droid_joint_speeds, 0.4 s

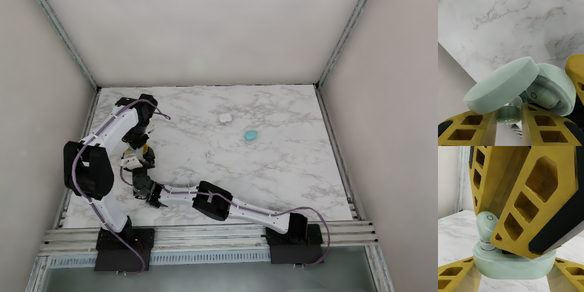R joints 74 176 141 52 63 -29, 337 287 93, 98 16 13, 13 -97 21, 57. L joints -13 104 85 -73 -28 21, 333 307 128, 6 46 -89, -57 -71 -41, 20. Camera -147 -17 938, 50 -2 -87, -3 -100 1

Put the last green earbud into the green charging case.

[0.00, 0.01, 0.02, -0.01, 0.00, 0.00, 0.83, -0.01, -0.01, 0.00, -0.01, -0.01, -0.01, 0.65]
